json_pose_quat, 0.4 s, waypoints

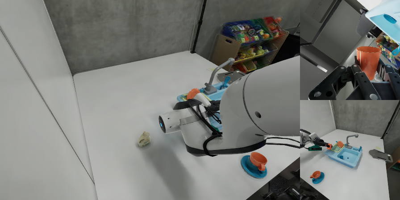R 551 -11 205, -4 -100 -4, 80 -1 -60, 36. Camera 285 537 640, 66 -36 -66, -47 -88 2
{"arm": {"position": [0.551, -0.011, 0.205], "rotation": [0.296, 0.336, 0.638, -0.627], "gripper": 0.036}}

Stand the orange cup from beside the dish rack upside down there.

{"arm": {"position": [0.557, -0.019, 0.150], "rotation": [0.451, 0.521, 0.513, -0.512], "gripper": 0.000}}
